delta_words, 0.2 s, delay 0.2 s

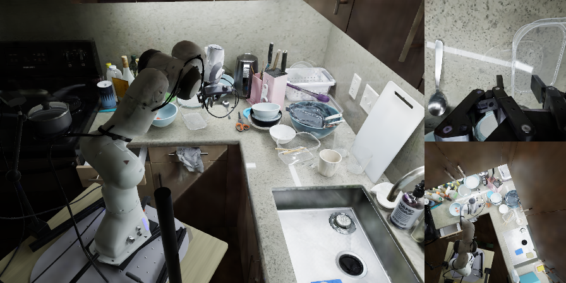R -28 820 1377, -13 98 15, -94 -8 -33, 44. Camera 919, 0 61 79, 100 0 0

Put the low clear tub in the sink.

R left 3 down 2 away 15 ccw 2 tipleft 5 open 1
